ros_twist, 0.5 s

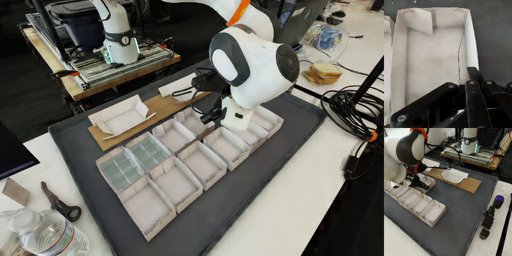R 604 -8 27, -57 2 -82, 6 100 -1, 2. Camera 919 -362 469, -52 47 -72, 66 75 1

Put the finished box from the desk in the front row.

twist: {linear: {x: 0.000, y: 0.000, z: 0.000}, angular: {x: 0.00, y: 0.00, z: -0.01}}
gripper: {position: 0.032}
